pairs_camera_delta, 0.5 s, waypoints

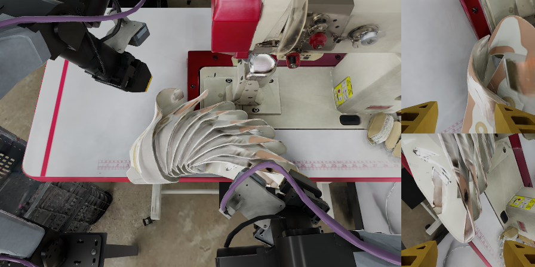R 138 98 498, 10 -37 92, 46 -81 -37, 46. L -134 -110 599, 40 19 90, 84 32 -44, 41. Camera 697, 0 -37 -93

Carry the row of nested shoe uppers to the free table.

R: position x=-8 y=+8 z=+6 rotation rx=+4.6 ry=+5.4 rz=-10.8 grip=-1 | L: position x=+26 y=+7 z=+21 rotation rx=-2.4 ry=+5.4 rz=+4.3 grip=-1
